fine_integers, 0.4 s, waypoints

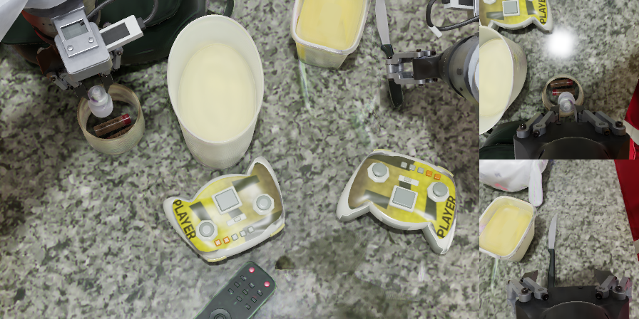R 575 -311 80, 50 -2 -87, -4 -100 0, 89. L 584 107 112, 0 0 -100, -26 97 0, 21. Camera 146 1 993, 34 -6 -94, -16 -99 0
57455,-31122,7963,30256,-605,8066,8924,58370,10706,11151,-4082,31115,13,2142

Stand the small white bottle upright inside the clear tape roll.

57468,-31073,8015,30269,-785,8138,8977,59949,10448,10751,-4157,31095,-92,0
